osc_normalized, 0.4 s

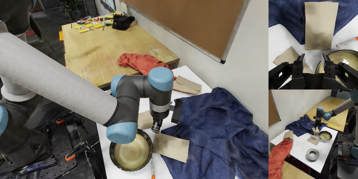R 526 -241 137, 0 1 -100, -81 -59 0, 37. Camera 308 -492 711, 31 63 -71, 84 -53 -10

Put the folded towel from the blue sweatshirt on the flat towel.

[-0.001, 0.002, -0.002, -0.004, -0.008, 0.008, 0.13]
